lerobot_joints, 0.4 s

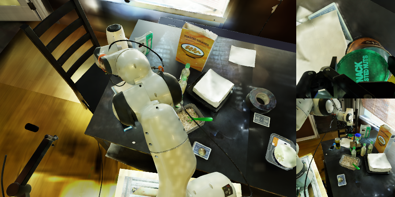R joints 32 60 -5 -68 5 125 102, 660 353 73, -3 -2 -100, 97 25 -4, 84. Camera 8 126 1035, 46 6 -89, 12 -99 0
{"j1.pos": 31.5, "j2.pos": 59.9, "j3.pos": -4.9, "j4.pos": -68.1, "j5.pos": 4.7, "j6.pos": 125.5, "j7.pos": 102.3, "grip.pos": 95}

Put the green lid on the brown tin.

{"j1.pos": 31.2, "j2.pos": 62.8, "j3.pos": -4.7, "j4.pos": -64.4, "j5.pos": 4.9, "j6.pos": 126.5, "j7.pos": 102.6, "grip.pos": 83}
